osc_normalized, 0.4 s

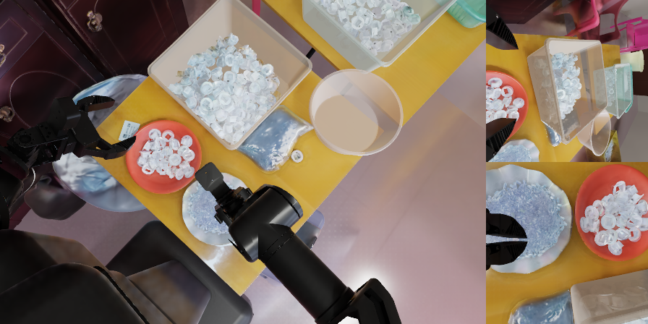R 280 60 59, 5 30 -95, 99 -13 1, 4. L 256 338 194, 78 -21 -59, -27 -96 -1, 94. Camera 238 -30 1071, 13 12 -98, 67 -74 0

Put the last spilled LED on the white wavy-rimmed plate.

[-0.004, -0.009, -0.057, 0.000, 0.000, 0.000, 1.00, 0.000, 0.000, 0.000, 0.000, 0.000, 0.000, -1.00]
